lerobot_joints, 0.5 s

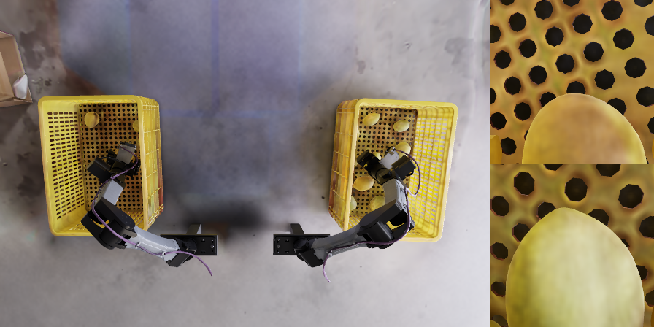R joints -50 143 78 -19 -10 -9, 284 -506 46, 19 4 -98, -63 -76 -15, 81. L joints 47 140 64 4 18 66, 321 474 49, 43 0 -90, -34 -93 -16, 74. Camera 489 -1 1500, -14 0 -99, 0 -100 0
{"right_j1.pos": -49.8, "right_j2.pos": 143.4, "right_j3.pos": 77.8, "right_j4.pos": -19.1, "right_j5.pos": -9.9, "right_j6.pos": -9.4, "right_grip.pos": 87, "left_j1.pos": 46.6, "left_j2.pos": 139.6, "left_j3.pos": 64.2, "left_j4.pos": 3.8, "left_j5.pos": 17.8, "left_j6.pos": 65.7, "left_grip.pos": 79}

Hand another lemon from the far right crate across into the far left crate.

{"right_j1.pos": -49.7, "right_j2.pos": 145.4, "right_j3.pos": 80.0, "right_j4.pos": -17.3, "right_j5.pos": -9.7, "right_j6.pos": -9.2, "right_grip.pos": 80, "left_j1.pos": 46.6, "left_j2.pos": 139.6, "left_j3.pos": 64.2, "left_j4.pos": 3.8, "left_j5.pos": 17.8, "left_j6.pos": 65.7, "left_grip.pos": 80}
